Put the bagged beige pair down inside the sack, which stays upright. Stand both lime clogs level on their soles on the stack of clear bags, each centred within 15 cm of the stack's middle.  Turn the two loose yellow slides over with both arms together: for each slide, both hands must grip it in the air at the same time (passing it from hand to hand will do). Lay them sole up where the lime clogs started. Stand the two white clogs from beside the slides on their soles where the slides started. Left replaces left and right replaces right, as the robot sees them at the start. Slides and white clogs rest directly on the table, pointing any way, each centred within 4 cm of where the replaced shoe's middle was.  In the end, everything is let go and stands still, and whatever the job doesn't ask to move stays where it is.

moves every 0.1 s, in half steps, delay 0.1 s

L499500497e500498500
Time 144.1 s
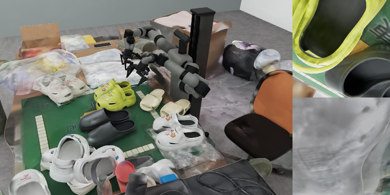C534 R459726679473596490533499406090e505690762 L476711602446582482574536443089e577702568

L498502493499498497500e500496500
L497502486499496497500e498490499
L494502476499494497500e499486497
L493498468498492495500e501482498
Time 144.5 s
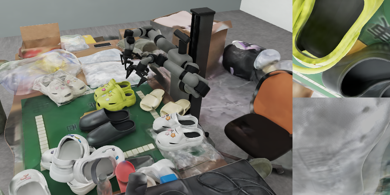C534 R459726679473596490533499406090e505690762 L475712600448583481576535445089e577701568

L492494463498492495500e501476498
L493494459499490496500e501474498
L496488454501488496500e504472499
L496486454501488496500e504470499
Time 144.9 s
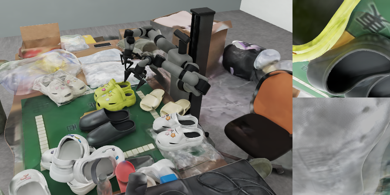C534 R459726679473596490533499406090e505690762 L474713591454586478582531452089e577696567

L497484454502488494500e504468499
L501480456504490495500e506468500
L503478456506488496500e508468501
L504476459507488498500e510468502
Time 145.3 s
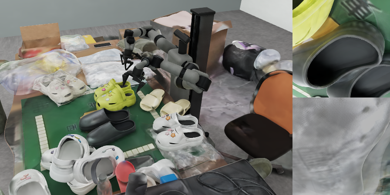C534 R459726679473596490533499406090e505690762 L474712581462589477588528460089e578690567

L507474464507490498500e510468502
L508474471509490499500e512472502
L509474480511492500500e511472504
L510478484513494500500e513474505
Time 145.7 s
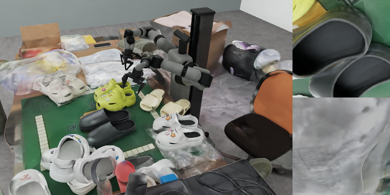C534 R459726679473596490533499406090e505690762 L475710573466592481592527470089e580685568

L512478491513496500500e513476505
L511474500511498500500e511476506
L511476506511498500500e511478506
L509484510511500500500e511480506
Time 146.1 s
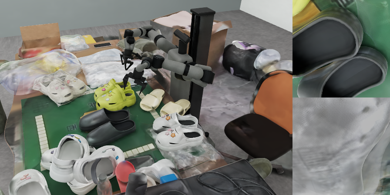C534 R459726679473596490533499406090e505690762 L478708571469595489593528476089e582681568

L509486512511500500500e511484506
L509482516510502502500e511486506
L509488516508502501500e509488505
L505486517506502502500e507490505
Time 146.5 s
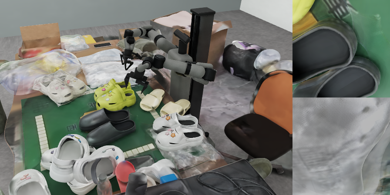C534 R459726679473596490533499406090e505690762 L481709572472596499594527481089e584678569

L502482518503504503500e505492504
L503492514504502501500e503494503
L502498511e502498501
L499490508e500498500
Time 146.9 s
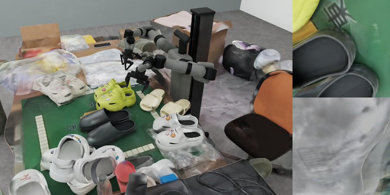C534 R459726679473596490533499406090e505690762 L481708574472596502594528481089e585677570

L496486505
L499494504
hold
hold
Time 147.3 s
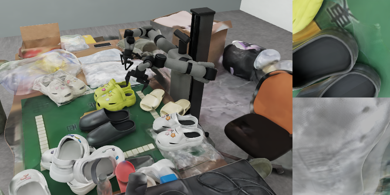C534 R459726679473596490533499406090e505690762 L481706575470595501593529480089e585677570

hold
Le497508497
L502500507503502499500e497506497
L504500512505502498500e498504499
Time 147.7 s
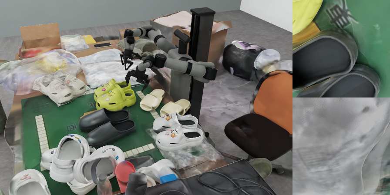C534 R459726679473596490533499406090e505690762 L481706575470596501593529479089e585677570

L508504520506504496500e499500502
L511508529508504495500e502494505
L514508537511506493500e504490508
L517508542512508491500e507486511
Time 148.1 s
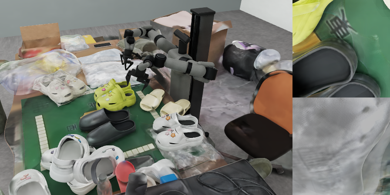C534 R459726679473596490533499406090e505690762 L483707581473596508593528478089e586676571

L520512545512508491500e506486513
L526524552512510490500e510488514
L528522559512510490500e511488517
L527504567511512493500e510486521
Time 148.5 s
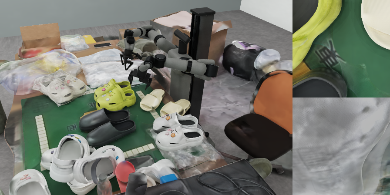C534 R459726679473596490533499406090e505690762 L487711591481596518594523476089e587672572

L533512567510512489500e513484524
L539522567511512487500e514486526
L544528567509514486500e515490529
L549530565509512486500e518492532
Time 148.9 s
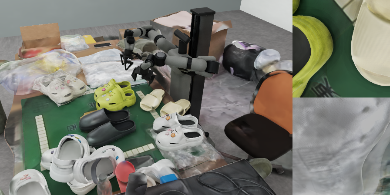C534 R459726679473596490533499406090e505690762 L495715605490596526593518469089e589669575

L548526560507510488500e519492537
L550526556507510488500e520496539
L549526552505510487500e520498539
L550530544505508487500e519502541
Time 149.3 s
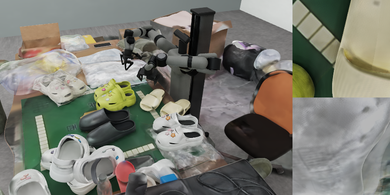C534 R459726679473596490533499406090e505690762 L505721616502595532593510465089e592667577

L544522544502510490500e518492549
L538510537498510493500e519474558
L533516525494506494500e517470557
L542526524491510490500e515468552
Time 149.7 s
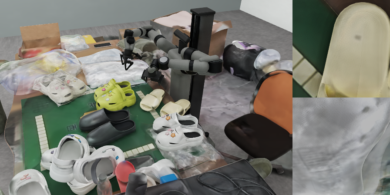C534 R459726679473596490533499406090e505690762 L511724622508592538593507464089e595668580

L541528517488510491500e513474541
L522514504488506498500e509482527
L500494500492504504500e503492510
L494492498
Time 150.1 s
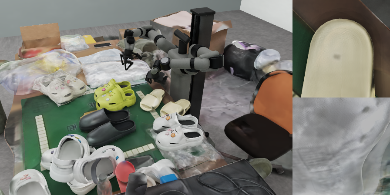C534 R459726679473596490533499406090e505690762 L517728625514593533592501460089e597666585

hold
hold
hold
R499490478500498500466
R499480457500494500466
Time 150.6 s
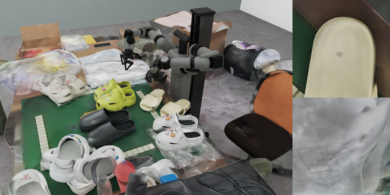C534 R459726678473596491534501406076e503691760 L517728625513594533592501460089e597665585

R499470434497492501480
R497464427497492503500e463476448
R495462438498494506500
R492456440497494508500
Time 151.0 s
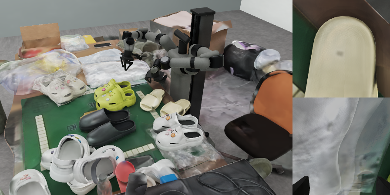C534 R459721666474596489539500408055e496692752 L517728625513594533591501460089e597665585

R495464432499492504500
R497470439499494502500
R496466445498494506500
R496476454499496504500
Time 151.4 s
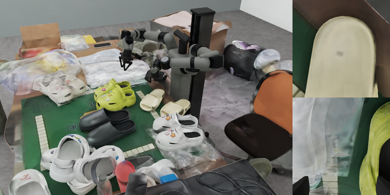C534 R458715654473595486544499410055e492687744 L517728625513594533591501460089e597665585

R497482461501496503500e493468466
R499484468e500464470
R497480473499496504500
R497486478
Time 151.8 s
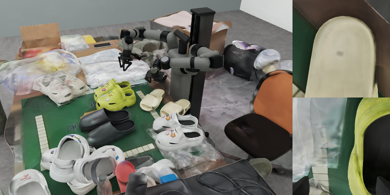C534 R458713648473595486545500411055e491682738 L517728625513594533591501460089e597665585

R498492482e507472486
R499494485e514462486
R498486487
R499484485499496504500
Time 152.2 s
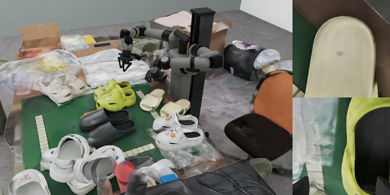C534 R458712646473595486545500411055e491678735 L517728625513594533591501460089e597665585

R499492485
R500496489e516466486
R500498494e516466491
R498490499
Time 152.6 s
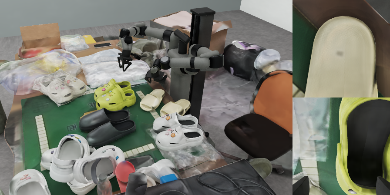C534 R459712643474595486546499411055e492675734 L517728625513594533591501460089e597665585

R496490499
hold
hold
hold
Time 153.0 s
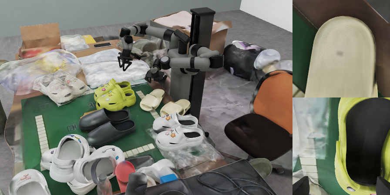C534 R458711643473595485547499412055e493674733 L517728625513594533591501460089e597665585

hold
R492524497
R486546493500498500500
R483566488
R486576484e488518487
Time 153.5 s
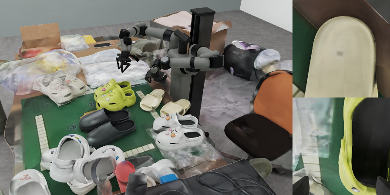C534 R454717643471595485546500411055e492676733 L517728625513594533591501460089e597665585

R492556487499496497500e496504488
R491540488
R486534484
R488552485
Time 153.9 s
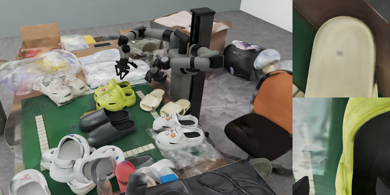C534 R452727641471595485549501413055e490679731 L517728625513594533591501460089e597665585

R488560487
R489554490
R491546488
R495526490499502497460
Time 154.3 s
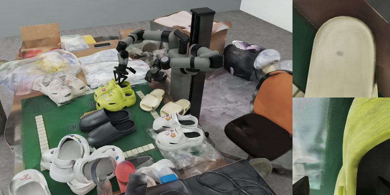C534 R449738640472595485549501413055e487684730 L517728625513594533591501460089e597665585

R500510494499502497460
R502502494498502499460
R502500494500502500479
R501500496500502500493
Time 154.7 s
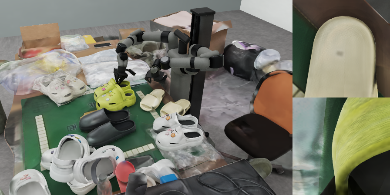C534 R449739639473595485549500413008e487686730 L517728625513594533591501460089e597665585

R504500495498500499494
R503500497498500499494
hold
R498468499
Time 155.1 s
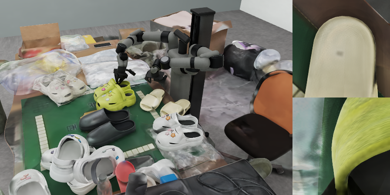C534 R449739639473595485548500412007e487685729 L517728625513594533591501460089e597665585

R500438500
R501400498
R497378497
R499394496
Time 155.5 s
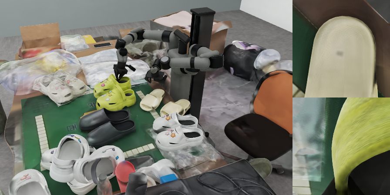C534 R449725639474595485547499412007e488679728 L517728625513594533591501460089e597665585

R501420496
R503460497e513468488
R501482496e509480493
R503492497
